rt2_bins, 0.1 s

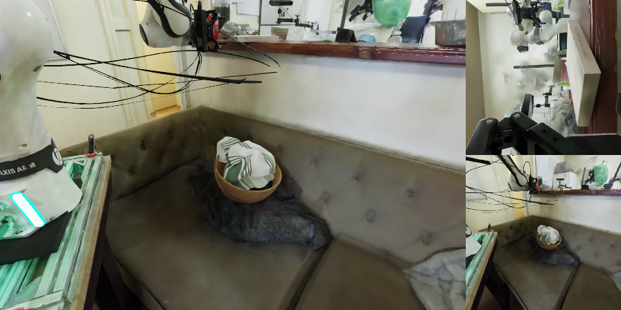R 591 542 383, 96 29 3, 2 4 -100, 88. Camera 254 -492 391, 29 82 -49, 94 -34 -1

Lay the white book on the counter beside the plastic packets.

0 128 128 128 129 128 128 0
